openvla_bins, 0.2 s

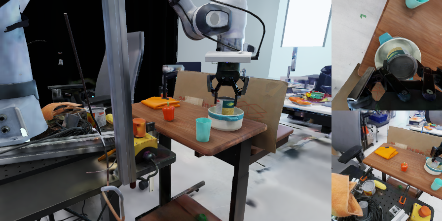R 214 -28 744, -1 96 27, -91 -12 40, 65. Camera 268, 0 -96 -28

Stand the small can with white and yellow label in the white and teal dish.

128 136 131 128 128 128 185
